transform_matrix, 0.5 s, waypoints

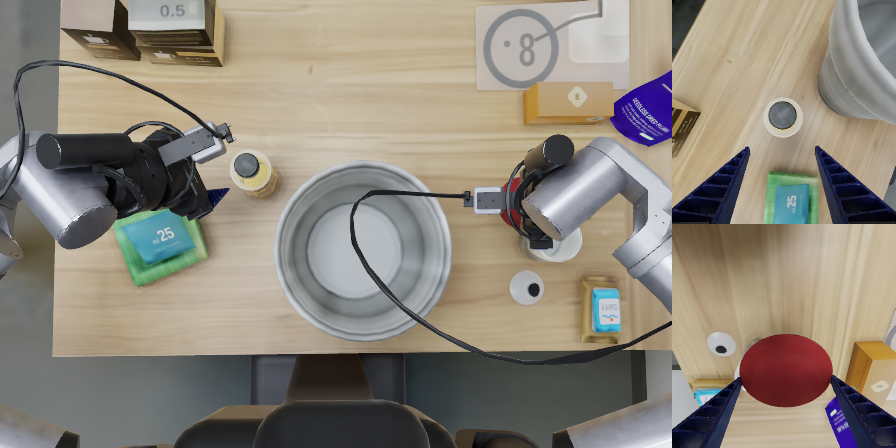R 361 -357 210, 1 -8 -100, 100 0 1, 91. L 406 154 293, 21 -46 -86, -91 -42 0, 67. Camera 278 -12 1111, 5 -2 -100, -1 -100 2
right matrix: 0.005 1.000 0.013 0.361 0.997 -0.004 -0.078 -0.357 -0.078 0.013 -0.997 0.210; gripper: 0.091
left matrix: 0.362 -0.908 0.214 0.406 -0.780 -0.420 -0.464 0.154 0.511 0.001 -0.859 0.293; gripper: 0.067

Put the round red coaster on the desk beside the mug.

right matrix: 0.091 0.996 0.000 0.358 0.993 -0.091 -0.075 -0.365 -0.075 0.007 -0.997 0.071; gripper: 0.084
left matrix: 0.362 -0.908 0.213 0.406 -0.780 -0.420 -0.465 0.154 0.511 0.002 -0.859 0.293; gripper: 0.066
